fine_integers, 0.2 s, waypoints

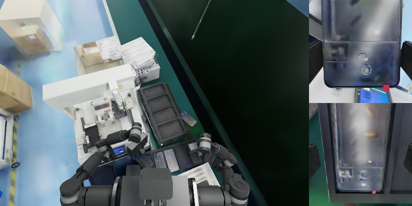R 268 -306 102, -10 -2 -99, -29 96 1, 86. L 239 114 140, -37 3 -93, -73 61 31, 75. Camera 60 12 1284, 46 -1 -89, 0 -100 1
26818,-30629,10216,4406,-30069,133,8600,23879,11407,13974,12247,-25141,-2762,7460

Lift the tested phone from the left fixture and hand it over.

26818,-30630,10214,4408,-30076,139,8600,20495,7745,14337,12406,-24960,-2625,3303
